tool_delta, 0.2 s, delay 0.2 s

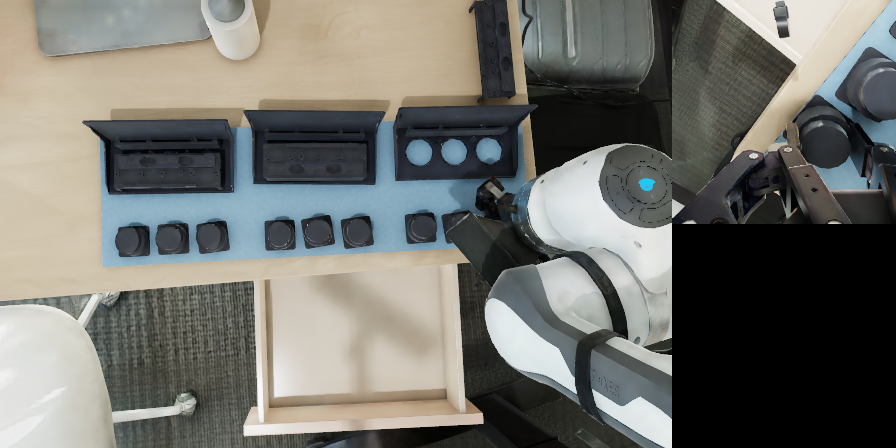R 259 767 48, 0 100 -4, -65 3 76, 40. Camera 793, 4 100 7, 100 -4 0

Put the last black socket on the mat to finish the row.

R492507501497497498460
